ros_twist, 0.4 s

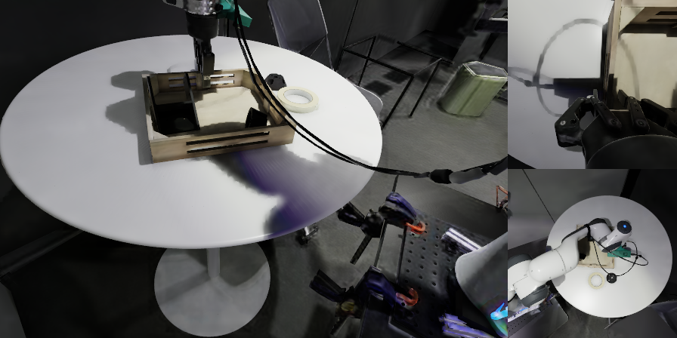R 756 -146 31, 0 0 -100, -74 68 0, 47. Camera 328 431 384, 29 -67 -69, -88 -47 9

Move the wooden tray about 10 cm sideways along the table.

twist: {linear: {x: 0.000, y: 0.001, z: 0.054}, angular: {x: 0.00, y: 0.00, z: 0.00}}
gripper: {position: 0.046}
